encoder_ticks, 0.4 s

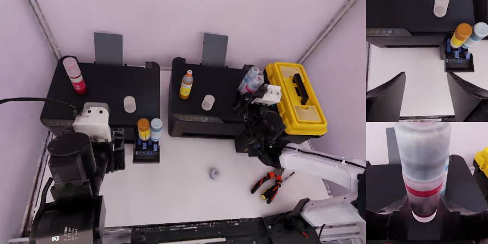R joints 32 88 45 47 44 2, 427 -180 251, 98 -22 5, -21 -97 -7, 36. L joints -2 52 70 -48 5 4, 264 286 318, 85 -12 -50, -14 -99 0, 61. Camera 36 211 821, 46 -22 -86, -20 -97 15
2412,3053,2557,2584,2552,2070,36,2026,2643,2841,1496,2104,2090,61

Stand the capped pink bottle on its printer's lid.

2409,3073,2558,2586,2561,2060,0,2027,2641,2841,1499,2104,2090,62
